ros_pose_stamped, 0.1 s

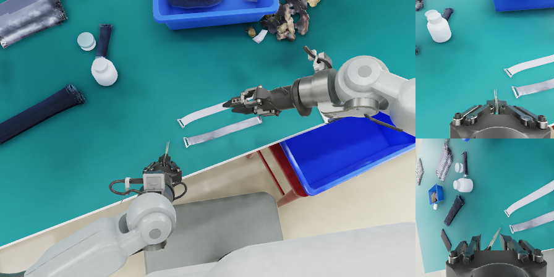R 415 -80 207, 20 74 -64, -17 -62 -77, 36. L 354 97 77, 64 -8 -77, -13 -99 0, 6. Camera 121 21 1040, 26 -4 -96, -15 -99 0
right_pose: {position: {x: 0.4147, y: -0.0801, z: 0.2075}, orientation: {x: -0.898, y: 0.122, z: -0.055, w: 0.419}}
right_gripper: {position: 0.0360}
left_pose: {position: {x: 0.3540, y: 0.0967, z: 0.0766}, orientation: {x: 0.938, y: -0.060, z: 0.341, w: 0.019}}
left_gripper: {position: 0.0058}

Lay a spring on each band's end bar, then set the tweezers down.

right_pose: {position: {x: 0.4145, y: -0.0799, z: 0.2074}, orientation: {x: -0.898, y: 0.122, z: -0.055, w: 0.419}}
right_gripper: {position: 0.0357}
left_pose: {position: {x: 0.3571, y: 0.0959, z: 0.0735}, orientation: {x: 0.938, y: -0.059, z: 0.342, w: 0.021}}
left_gripper: {position: 0.0036}
